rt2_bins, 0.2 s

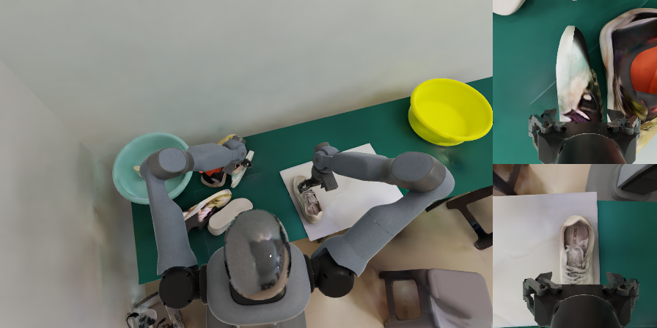R 378 -290 126, 0 2 -100, -18 98 2, 98. L 594 8 45, 31 -9 -94, 50 86 8, 92. Camera -89 23 1331, 46 -3 -89, -9 -100 -2

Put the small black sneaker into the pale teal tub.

0 128 128 128 128 128 128 11 130 127 122 128 128 128 35
